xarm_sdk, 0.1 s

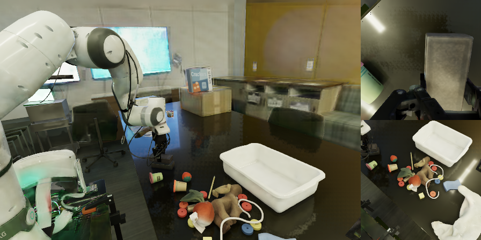R 484 437 60, -1 1 -100, 66 75 0, 51. Camera 261 -432 555, 36 88 -30, 92 -40 -7
arm.set_servo_cartesian([483.6, 437.1, 60.0, 179.9, -1.1, 138.3])
arm.set_gripper_position(491)

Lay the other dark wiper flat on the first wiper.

arm.set_servo_cartesian([488.6, 439.1, 46.4, 180.1, 0.0, 140.1])
arm.set_gripper_position(103)
